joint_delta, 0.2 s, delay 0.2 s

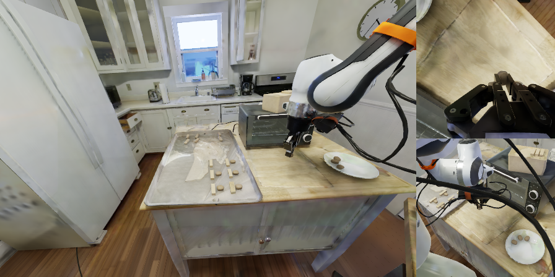R joints -16 2 9 -147 -4 150 -5, 446 -51 98, 1 -1 -100, -4 100 -1, 15. Camera 298 483 428, 71 -53 -47, -63 -78 -7

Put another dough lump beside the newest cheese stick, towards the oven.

R532608528634465461442485
